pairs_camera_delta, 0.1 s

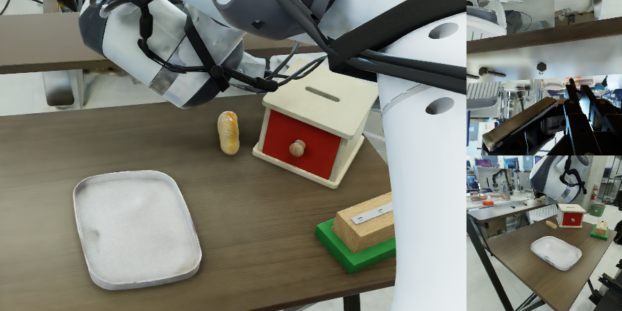R -44 -220 1078, -13 -14 98, -99 -8 -14, 12. Camera 690, 15 -76 -63

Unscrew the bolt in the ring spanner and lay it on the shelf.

position x=-5 y=+12 z=+15 rotation rx=+0.0 ry=+0.1 rz=-0.5 grip=-12
